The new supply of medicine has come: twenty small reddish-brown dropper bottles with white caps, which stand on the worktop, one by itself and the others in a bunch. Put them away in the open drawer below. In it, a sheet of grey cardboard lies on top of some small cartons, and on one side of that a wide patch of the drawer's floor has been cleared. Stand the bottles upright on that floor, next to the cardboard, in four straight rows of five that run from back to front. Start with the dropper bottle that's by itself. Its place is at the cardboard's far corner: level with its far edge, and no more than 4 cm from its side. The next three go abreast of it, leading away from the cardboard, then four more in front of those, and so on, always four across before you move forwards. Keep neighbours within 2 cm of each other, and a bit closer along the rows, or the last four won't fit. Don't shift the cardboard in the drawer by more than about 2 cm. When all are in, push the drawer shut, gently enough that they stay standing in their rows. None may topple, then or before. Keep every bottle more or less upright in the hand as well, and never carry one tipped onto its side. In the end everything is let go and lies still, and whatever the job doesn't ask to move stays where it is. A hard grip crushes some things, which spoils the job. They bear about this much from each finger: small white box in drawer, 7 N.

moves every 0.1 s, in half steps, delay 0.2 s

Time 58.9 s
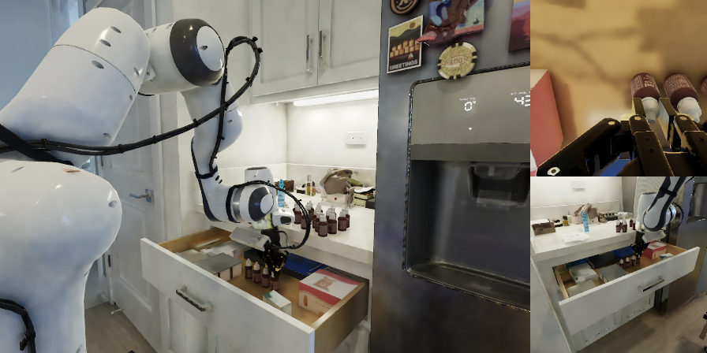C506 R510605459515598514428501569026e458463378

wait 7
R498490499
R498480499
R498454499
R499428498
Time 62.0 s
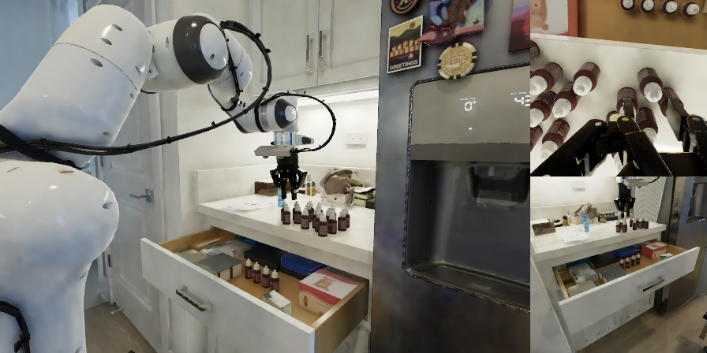C506 R522547481504600503422501563036e460463376

R497508505
R499506502
hold
hold
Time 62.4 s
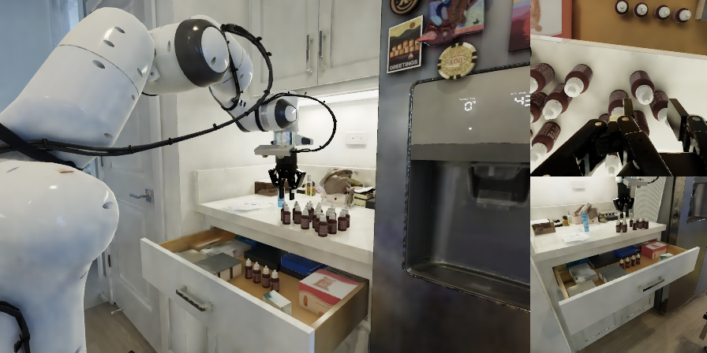C506 R521548482502600502421500561036e460464377

R499496498
R499496498
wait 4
R499498496
R501498496
R501498496
R501512496
R501526498
R501536498
R500544500
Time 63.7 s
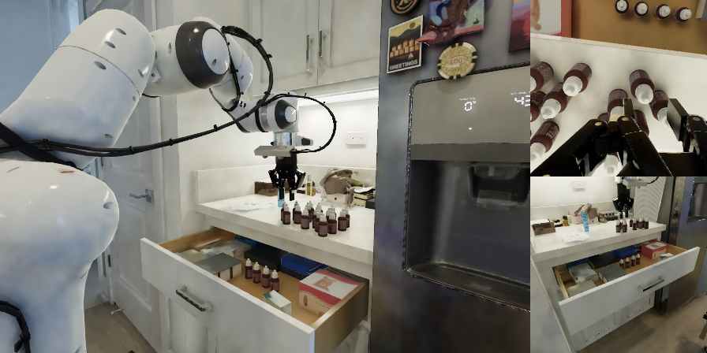C506 R521549482503600502421501561036e461464378

R503544505
R506542510
R505536512
R507532512
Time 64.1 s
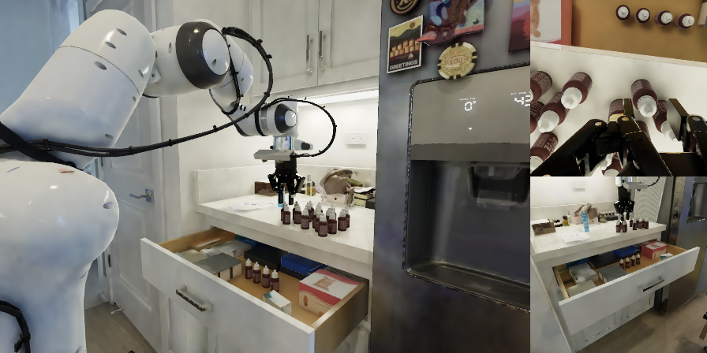C506 R520553481502600500421501561036e461465378

R507524512
R507520512
R507516512
R507514514
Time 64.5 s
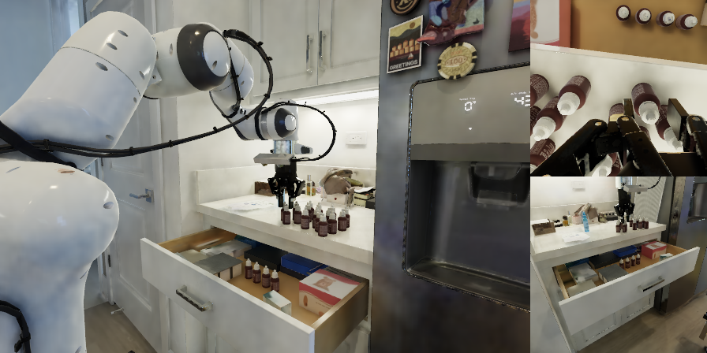C506 R520555481502600500421501561036e461465378

R507514514
R507514514
R506514510
R502510507
R501504502
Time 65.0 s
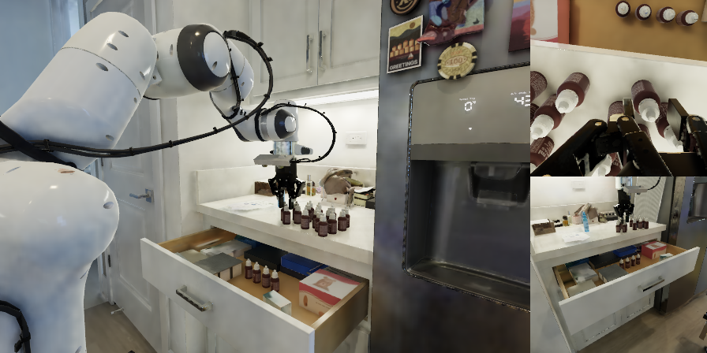C506 R521556482503600502421501561036e461466378

hold
hold
hold
hold
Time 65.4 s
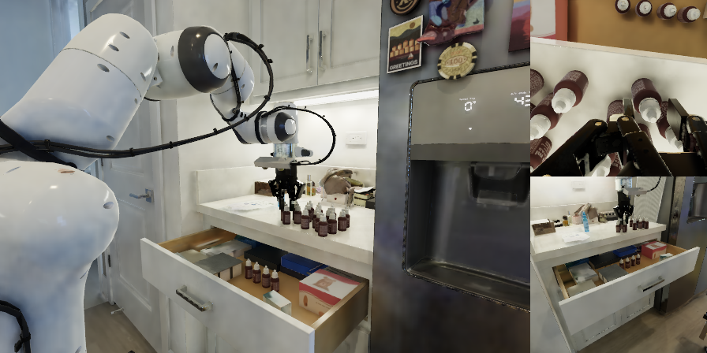C506 R521557482503600502421501561036e461466379

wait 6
R498498499499502502464
R498498499499502502464
R498498499499500502468
R499498498500500500477
R501498498500500500481
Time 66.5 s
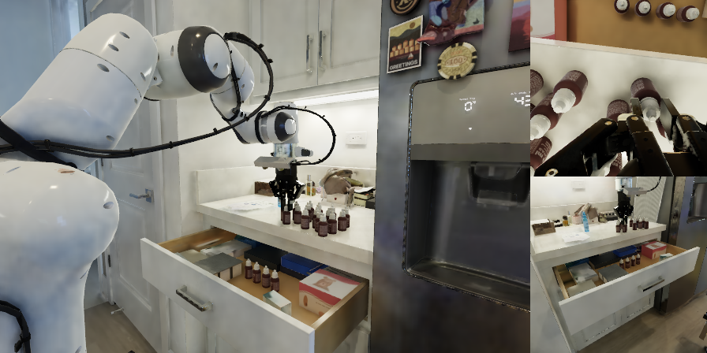C506 R521557482503600503421500562019e461466379

R501498498500500500481
R499500498500500500481
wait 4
R499498498
R499494498
R499482498
R499470498
R487456494
R475446491
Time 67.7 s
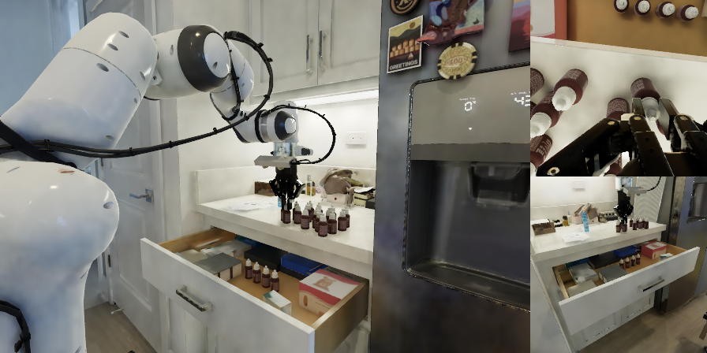C506 R521555483503600503421500562019e461465378

R437456481498502501490
R401472474498504501490
R362506459496506501490
R337532451498506501490
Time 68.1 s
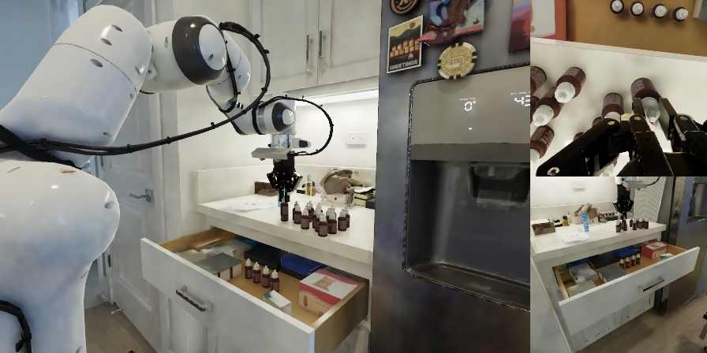C506 R516549482503600504422500563019e457461375

R342572450499506498490
R354604449501506496490
R392638453502506494490
R423660461502506494490
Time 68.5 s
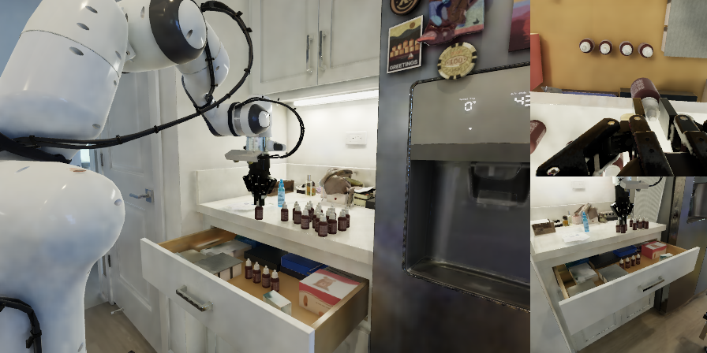C506 R492556478500600502425499566019e450455371

R460660473502506494490
R481652487502504494490
R497634503502504494490
R502618515502502494490
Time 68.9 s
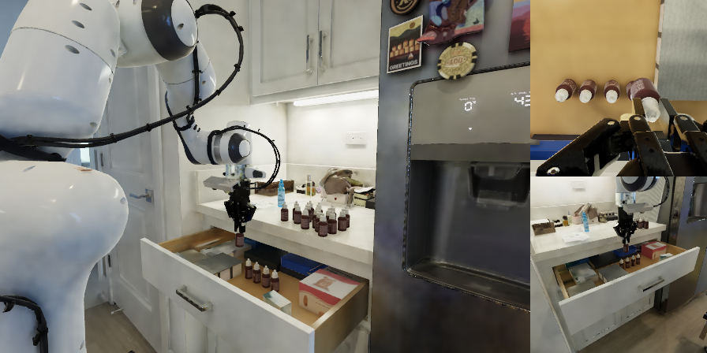C506 R481581471500600502428499569019e448456373

R505598522
R505584526
R505570526
R507560529
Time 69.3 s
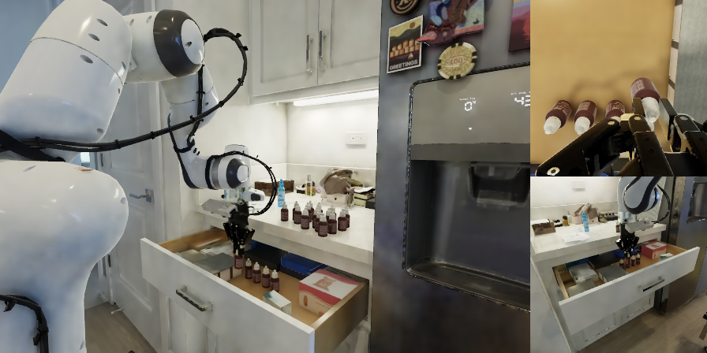C506 R481594470501600501429500570019e449460378

R506550531
R506544533
R506538533
R506534531
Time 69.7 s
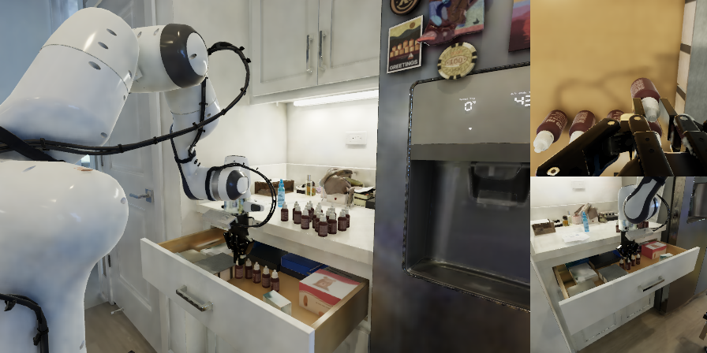C506 R481601470501600501429500570019e449464381

R506526531
R505520528
R505516528
R504514526
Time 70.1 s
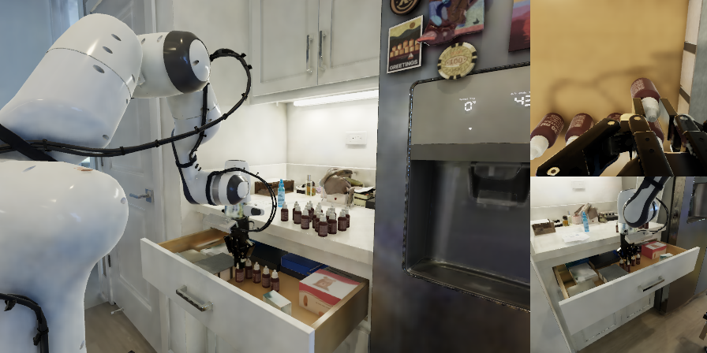C506 R481603471502600501429500570019e450465382

R504514526
R504514526
R505514522
R504512516
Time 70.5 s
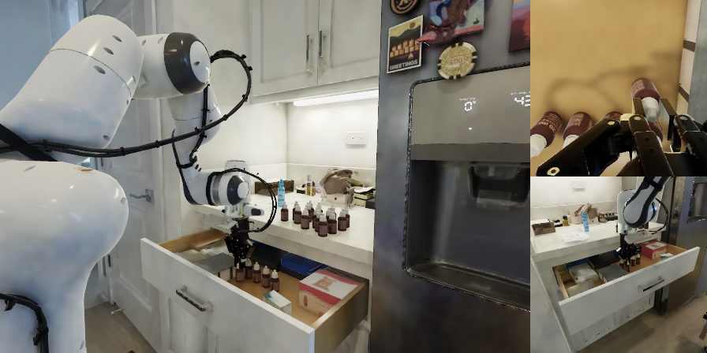C506 R481604472502600502429500570019e450466383

R504506507
hold
R502496499
R501494496
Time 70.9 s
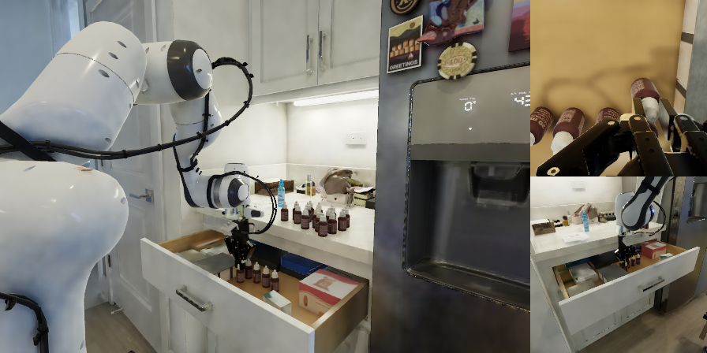C506 R481606474503600502428501569019e450468385

R499496496
R499496496
R499496496
R497496495
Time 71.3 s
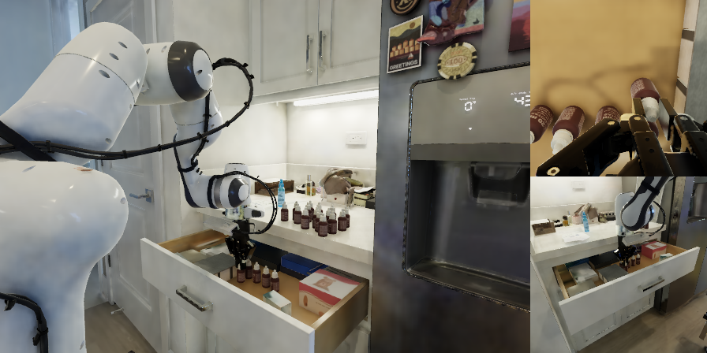C506 R482605474503600502428500569019e451468385

R497496495
R497496495
R499496496
R499496496500500500514
R499496496500500500510
R499496496500500500510
R499496496
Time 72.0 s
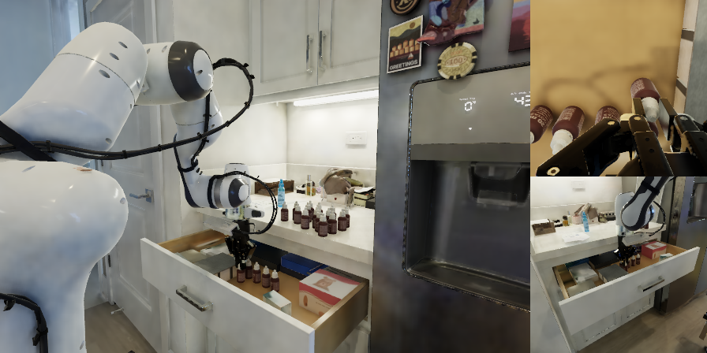C506 R482605474503600503428500569027e451468385

R498498493
R498500493
R499500496
hold
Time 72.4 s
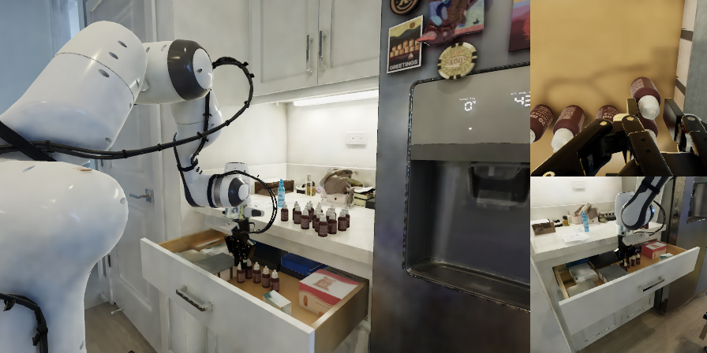C506 R482605474503600503428500569029e451468384

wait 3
R499492502
R499484502
R500458500
R500436500
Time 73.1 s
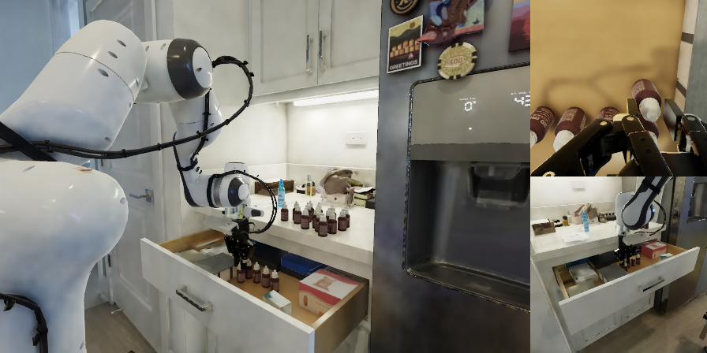C506 R482604474503600503428500569029e450467384

R499398496
R500370492
R506340491496500501507
R514322493496500501507
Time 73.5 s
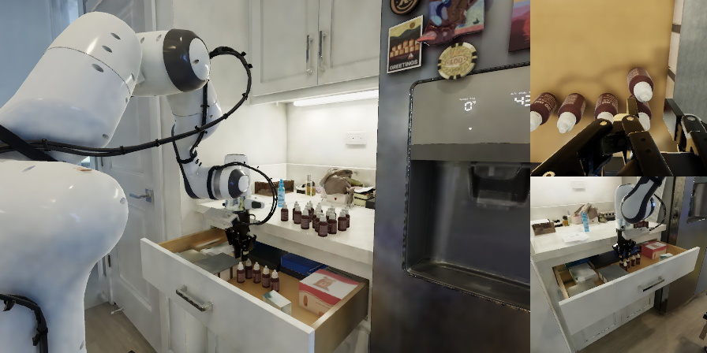C506 R482594476503600505428499569029e449462379

R534318503498498499500
R552322514
R581342532499494498500
R604364546499492498500
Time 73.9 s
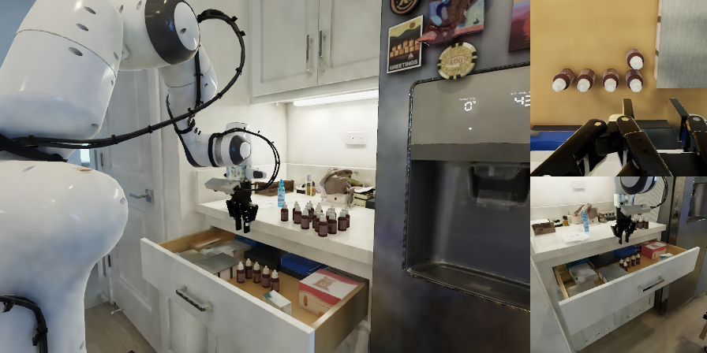C506 R485567476504600505429499570036e448454371

R626402562499490498500
R642434575499490498500
R638472582499488498500
R628502586498488499500
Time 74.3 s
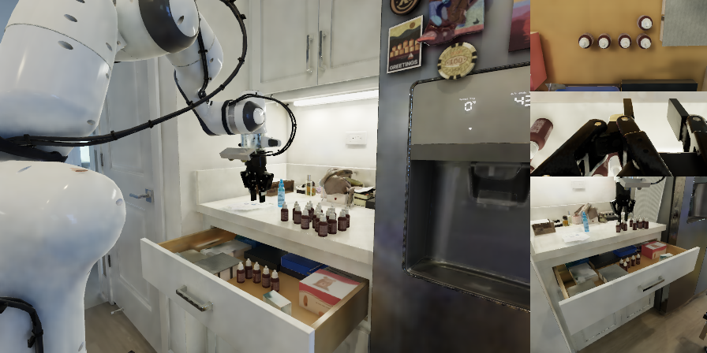C506 R502545480507599508428499570036e451454369

R592530576498488501500
R562544564498490501500
R528538549499490504500
R509526537499492504500
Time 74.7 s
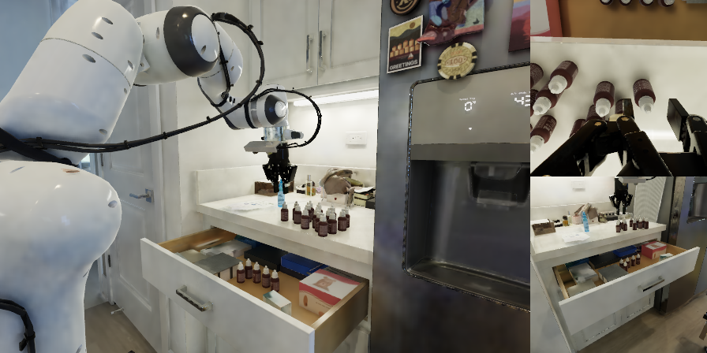C506 R520545488509599508427501568036e457462376

R499512529498492506500
R496506522498492506500
R493506517498492506500
R493510517498492506500
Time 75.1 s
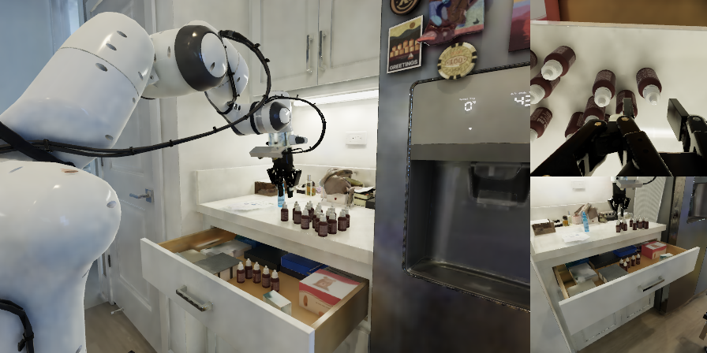C506 R521547490510599508427502568036e459466379

R495510517499494504500
R500506516
R501500511
R500494506
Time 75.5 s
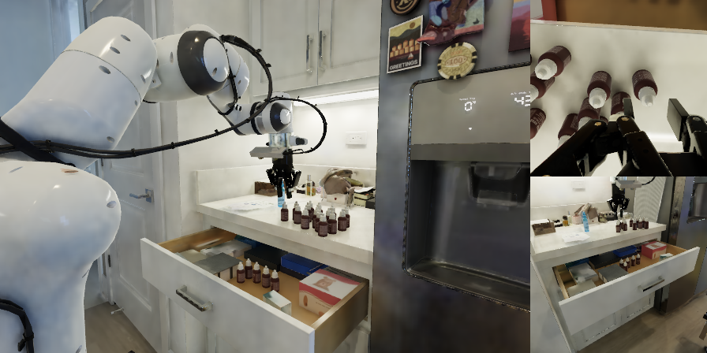C506 R520548491507599507425501566036e460467381

R499492502
R499494498
R499496496
R499500496
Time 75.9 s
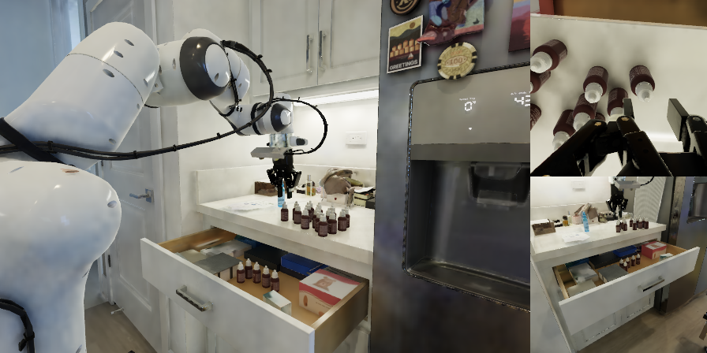C506 R520548493507599508424501565036e460469382

R497500495
R497500495
R497500495
R497500495
R497500495
R497500495
R497500495
R497500495
R499498496
R499496498
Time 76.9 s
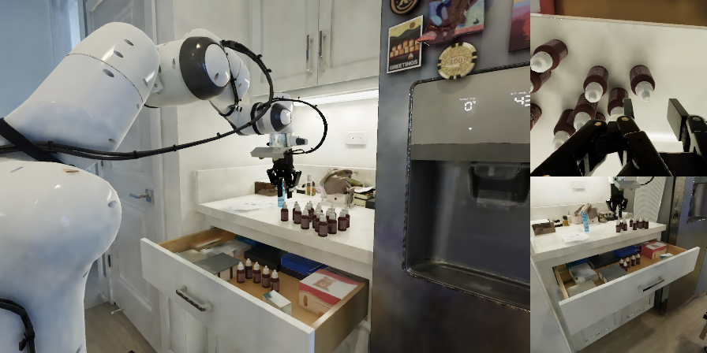C506 R520548492507599507424501565036e460469382

R499496498
hold
hold
hold
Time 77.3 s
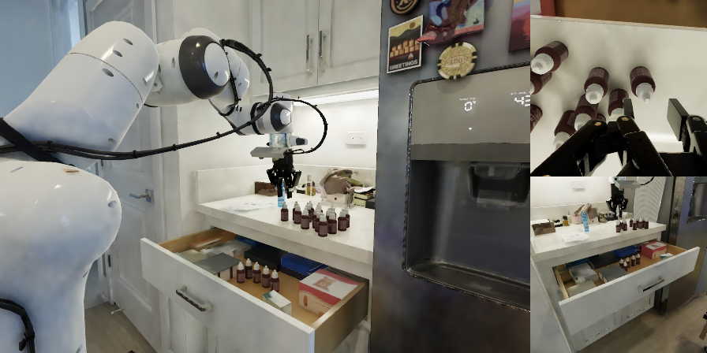C506 R520548492507599507424501565036e460468382

hold
R501502504
R501502504
R501514504
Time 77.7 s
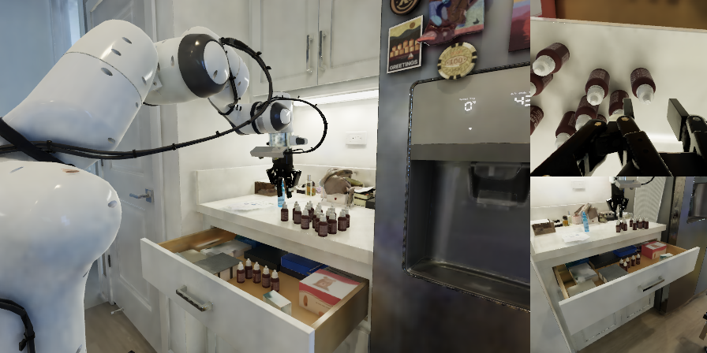C506 R520548492507600507424501565036e460468381

R502528507
R502536507
R504542507
R504538509
R505536512
R505530514
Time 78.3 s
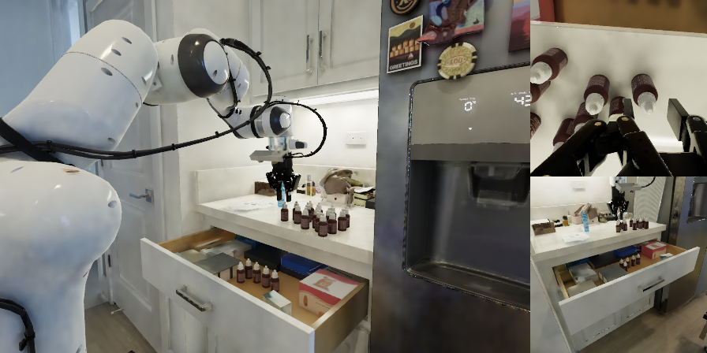C506 R519552491507600507424501565036e459468381

R507528514
R507522514
R507516514
R506512516
